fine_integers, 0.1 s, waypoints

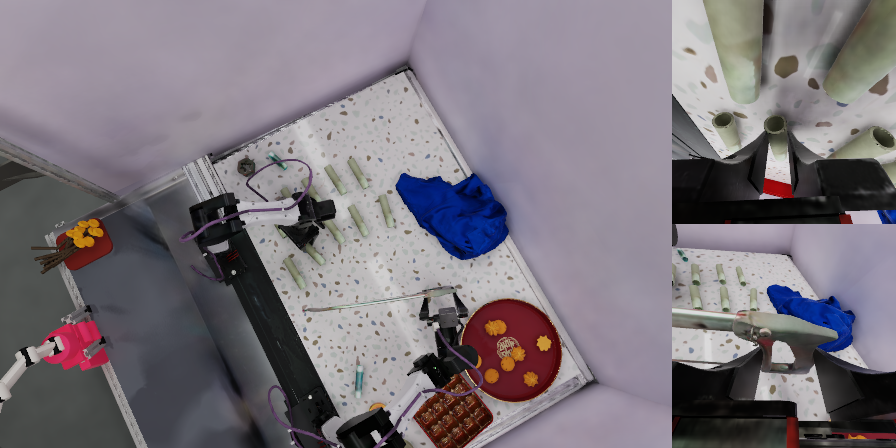R 466 -154 172, 45 88 -13, 88 -42 21, 70. L 228 174 20, -20 -10 -97, 96 18 -22, 25. Camera 219 -13 1434, 9 13 -99, 84 -54 0
46563,-15393,17160,-15919,-12282,-15974,7030,22848,17428,2012,-19232,-23417,3152,2534

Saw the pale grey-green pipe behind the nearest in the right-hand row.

46563,-15393,17159,-15911,-12221,-16009,3012,22633,17695,2661,-19177,-23420,3067,0
